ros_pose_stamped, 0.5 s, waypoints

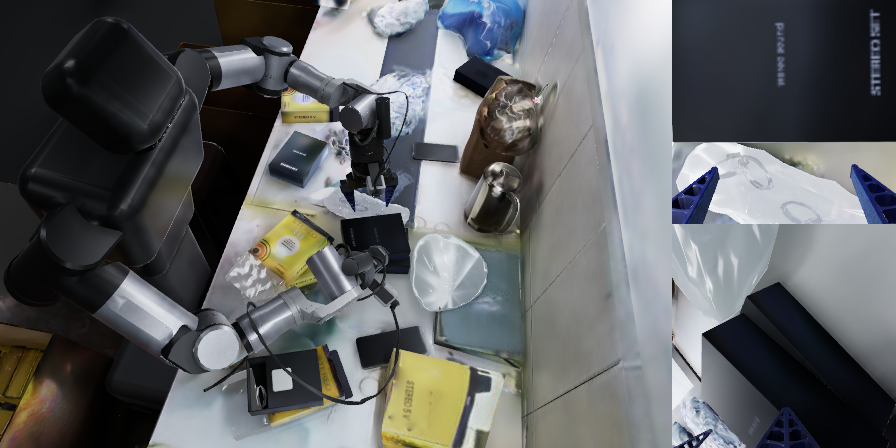R 471 104 115, 30 58 -76, -58 -52 -63, 0. L 428 272 119, 18 -37 -91, -94 -35 -5, 88. Camera 491 -474 1159, -11 54 -84, 98 21 0
right_pose: {position: {x: 0.4711, y: 0.1038, z: 0.1152}, orientation: {x: -0.872, y: 0.345, z: -0.036, w: 0.346}}
right_gripper: {position: 0.0000}
left_pose: {position: {x: 0.4284, y: 0.2716, z: 0.1185}, orientation: {x: 0.800, y: -0.561, z: 0.186, w: 0.101}}
left_gripper: {position: 0.0884}

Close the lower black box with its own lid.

right_pose: {position: {x: 0.4786, y: 0.1137, z: 0.1155}, orientation: {x: -0.869, y: 0.343, z: -0.040, w: 0.354}}
left_pose: {position: {x: 0.4284, y: 0.2715, z: 0.1187}, orientation: {x: 0.800, y: -0.561, z: 0.185, w: 0.100}}
left_gripper: {position: 0.0895}
